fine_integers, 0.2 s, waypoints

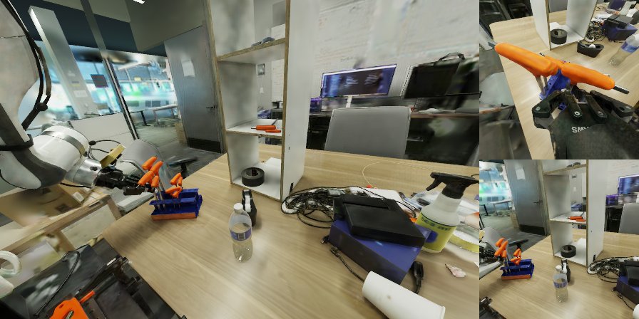R 414 322 154, 67 -40 -63, -51 -86 0, 9. Camera 204 -281 487, 74 54 -41, 56 -83 -8
41420,32161,15404,25543,-6955,12119,860

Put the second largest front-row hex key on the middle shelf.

41362,32046,18644,25523,-6966,12126,14
